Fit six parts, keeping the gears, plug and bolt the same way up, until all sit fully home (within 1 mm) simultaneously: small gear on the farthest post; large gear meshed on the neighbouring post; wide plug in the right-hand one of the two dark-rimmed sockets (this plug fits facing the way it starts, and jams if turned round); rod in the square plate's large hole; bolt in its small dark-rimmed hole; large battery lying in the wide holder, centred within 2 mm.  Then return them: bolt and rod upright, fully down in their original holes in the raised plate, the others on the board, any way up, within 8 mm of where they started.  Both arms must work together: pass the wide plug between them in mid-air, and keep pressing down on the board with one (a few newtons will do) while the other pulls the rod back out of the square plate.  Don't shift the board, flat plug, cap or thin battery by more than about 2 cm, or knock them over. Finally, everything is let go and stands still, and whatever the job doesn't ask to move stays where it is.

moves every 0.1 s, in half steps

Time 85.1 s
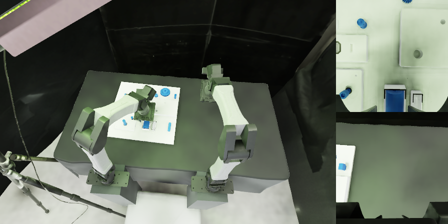C559 R555699383503587550600500495032 L476724367504594533599499490052

L514434507504502494500
L519440511490502502500
L536456532492502504500
L548476544498504502500
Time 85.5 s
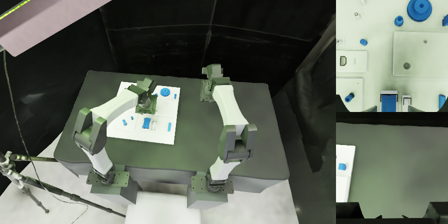C559 R555699383503587550600500495032 L480715374506592539599497490052

L550498538500504504500
L554502539502504502500
L561496553508502500500
L563488561512502497500
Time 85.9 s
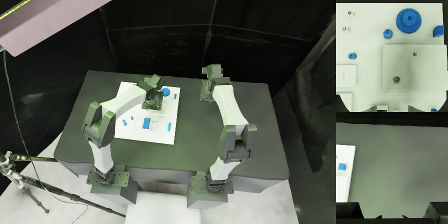C559 R555699383503587550600500495032 L487716380505591541599500488052

L568486569516502497500
L570488573518502495500
L570490573518502495500
L570490573518502495500
